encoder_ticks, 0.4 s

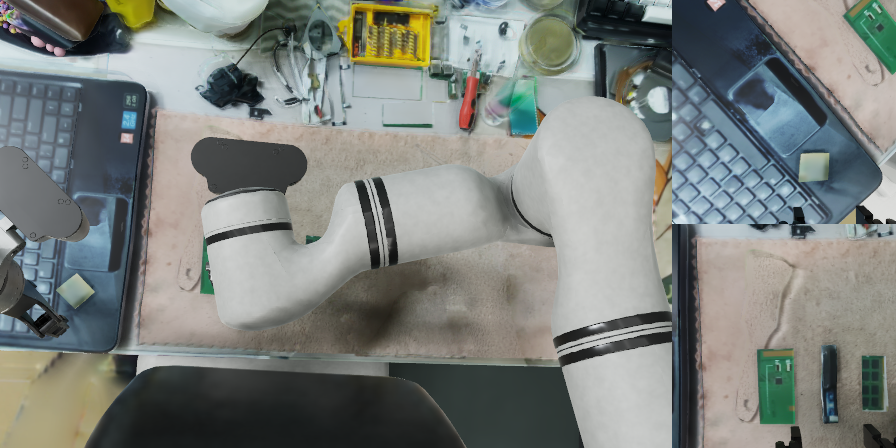R joints 90 107 -142 -91 -102 -84 285, 194 22 98, 0 0 -100, -1 -100 0, 55. L joints -25 -70 124 127 109 93 -202, 151 256 90, -12 0 -99, -68 -73 8, 47. Camera 156 11 862, 13 -10 -99, 4 -99 10
3069,3265,427,1017,883,1087,5287,55,1767,1256,3462,3492,3291,3102,-250,47

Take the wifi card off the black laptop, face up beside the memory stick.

3069,3265,427,1016,884,1087,5287,57,1765,1200,3512,3476,3383,3082,-266,46
